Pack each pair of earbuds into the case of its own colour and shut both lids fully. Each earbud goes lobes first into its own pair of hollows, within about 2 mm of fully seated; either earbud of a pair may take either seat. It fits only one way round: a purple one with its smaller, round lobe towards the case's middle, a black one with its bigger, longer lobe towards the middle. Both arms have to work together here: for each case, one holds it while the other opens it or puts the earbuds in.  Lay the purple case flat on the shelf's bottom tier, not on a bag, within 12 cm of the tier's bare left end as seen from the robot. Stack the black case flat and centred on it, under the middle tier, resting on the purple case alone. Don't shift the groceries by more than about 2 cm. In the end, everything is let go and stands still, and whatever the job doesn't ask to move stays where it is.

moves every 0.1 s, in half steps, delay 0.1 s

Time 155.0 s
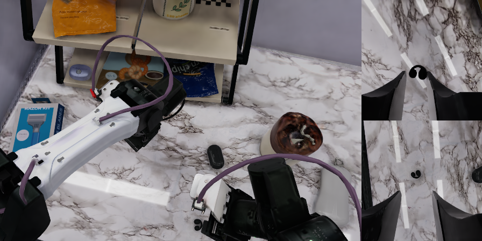C567 R518660266434573519530503595046 L475679313468590530571502570026

L524490489502566499500
L527490492503566497500
L531492491503566495500
L535494490502568493500
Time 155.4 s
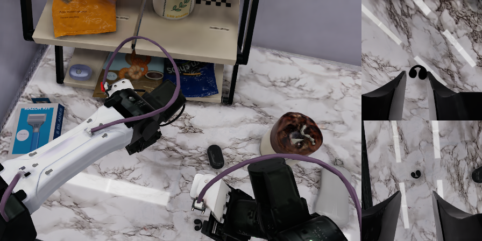C567 R518660266434573519530503595046 L475677311475590537588505547026

L537498490502568493500
L538502487502568491500
L540502489502568491500
L542500488502568491500
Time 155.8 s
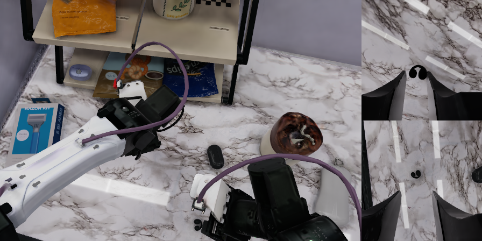C567 R518660266434573519530503595046 L477677308487590541598506517026

L545498489502568491500
L546498487501568489500
L544498487501570489500
L544500485501570489500
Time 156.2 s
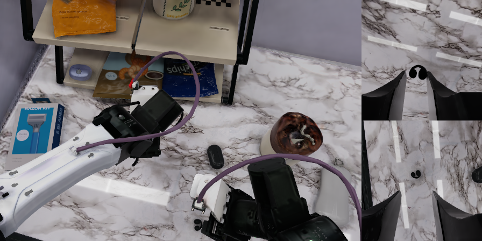C567 R518660266434573519530503595046 L479677307498591542600506493026

L544498485503570489500
L546498485503570489500
L545496483503570489500
L546496485502570487500
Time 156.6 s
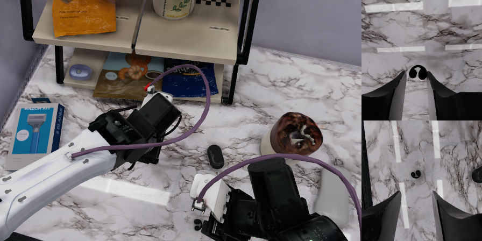C567 R518660266434573519530503595046 L481677304509592539594505465026

L545498483502570487500
L545498481502570487500
L545498481502570487500
L546496481502572487500
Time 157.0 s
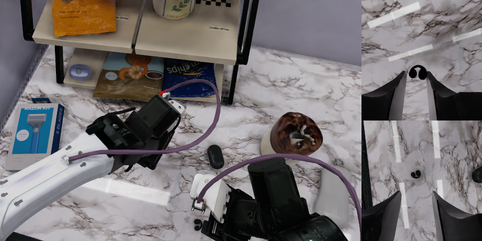C567 R518660266434573519530503595046 L483677302519592533580505441026

L546498479504572484500
L545502477502572485500
L545506477502572485500
L547508476502572485500
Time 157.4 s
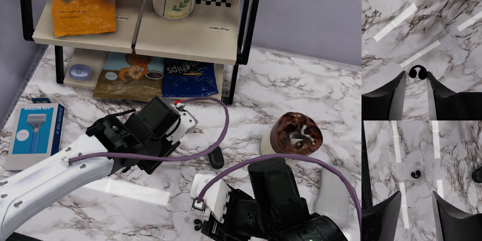C567 R518660266434573519530503595046 L486678300528593525561503421026

L547514476502572485500
L545520475500572485500
L544528473500572485500
L544536471499572488500
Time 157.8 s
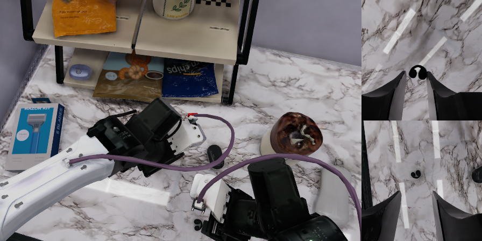C567 R518660266434573519530503595046 L488678298535592516536503407026

L540548472497564488500
L537554475495556489500
L533554478495546489500
L532542482497534488500
